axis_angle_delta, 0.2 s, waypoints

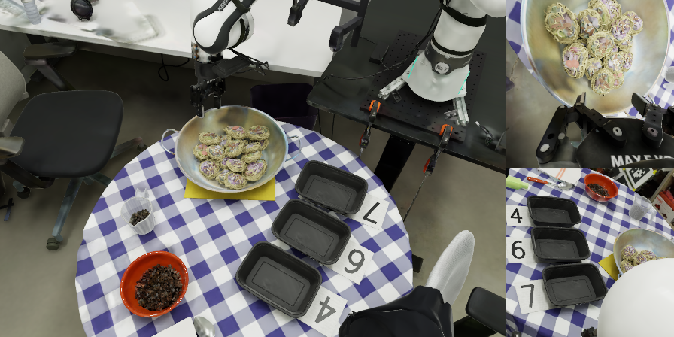R 366 -572 129, 33 14 -93, 94 -8 32, 82. Camera 1042 -60 958, -53 -28 -80, -47 88 0

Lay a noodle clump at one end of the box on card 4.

position: 1.0 0.5 -2.3; rotation: -0.48 0.87 0.13 3.5; gripper: 8.2
